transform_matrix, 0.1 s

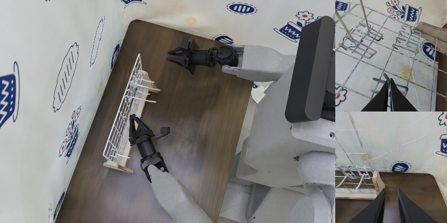R 447 -223 271, 92 6 -38, 5 -100 -4, 20. L 514 15 213, 63 -75 18, -14 -34 -93, 3. Camera 311 264 1431, 7 -24 -97, -96 -28 0
right matrix: 0.383 0.048 0.922 0.447 -0.015 -0.998 0.058 -0.223 0.924 -0.036 -0.382 0.271; gripper: 0.020
left matrix: -0.762 -0.142 0.632 0.514 -0.561 -0.345 -0.753 0.015 0.325 -0.928 0.183 0.213; gripper: 0.003

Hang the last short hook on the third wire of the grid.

right matrix: 0.384 0.048 0.922 0.446 -0.015 -0.998 0.058 -0.223 0.923 -0.036 -0.382 0.271
left matrix: -0.762 -0.141 0.631 0.514 -0.559 -0.347 -0.753 0.013 0.326 -0.927 0.186 0.214; gripper: 0.000
